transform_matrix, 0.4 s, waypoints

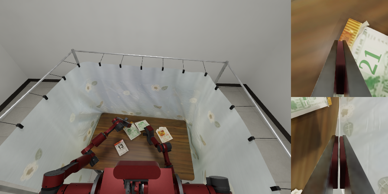R 549 -46 139, 82 39 -42, 42 9 91, 1. L 657 148 59, 45 -27 -85, -48 -87 1, 0. Camera -66 -11 1236, 69 -2 -72, 0 -100 3
right matrix: -0.388 0.415 0.823 0.549 0.918 0.093 0.386 -0.046 0.084 0.905 -0.417 0.139; gripper: 0.001
left matrix: 0.748 -0.484 0.454 0.657 -0.405 -0.875 -0.265 0.148 0.525 0.014 -0.851 0.059; gripper: 0.000

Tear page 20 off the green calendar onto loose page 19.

right matrix: -0.022 0.421 0.907 0.514 1.000 -0.008 0.027 -0.236 0.019 0.907 -0.421 0.084; gripper: 0.000
left matrix: 0.750 -0.483 0.451 0.657 -0.408 -0.875 -0.260 0.148 0.520 0.011 -0.854 0.059
